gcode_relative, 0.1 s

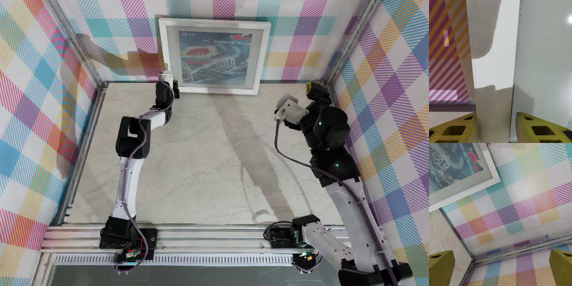R 328 -254 396, 99 9 -12, 15 -41 90, 74. L 697 209 75, 98 1 -21, 1 -100 -4, 28. Camera -144 -10 951, 50 1 -87, 0 -100 -1

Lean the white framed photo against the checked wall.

T2 G91 G1 X1.0 Y-0.2 Z-6.4 A-0.2 B1.2 C0.0 S0.0
